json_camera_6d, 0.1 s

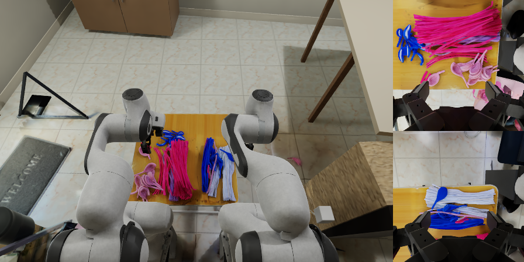R 216 59 1071, -1 54 84, -4 84 -54, 85. L -207 54 1078, 2 54 84, -3 84 -54, 85. Camera 1247, -1 -53 -85
{"right": {"position": [0.216, 0.059, 1.071], "rotation": [0.999, 0.036, -0.016, -0.039, 0.839, -0.542], "gripper": 0.085}, "left": {"position": [-0.207, 0.054, 1.078], "rotation": [0.999, 0.018, -0.030, -0.031, 0.840, -0.542], "gripper": 0.085}}

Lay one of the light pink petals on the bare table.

{"right": {"position": [0.223, 0.062, 1.069], "rotation": [0.999, 0.036, -0.016, -0.039, 0.839, -0.542], "gripper": 0.085}, "left": {"position": [-0.209, 0.055, 1.084], "rotation": [0.998, 0.044, -0.046, -0.062, 0.838, -0.542], "gripper": 0.068}}
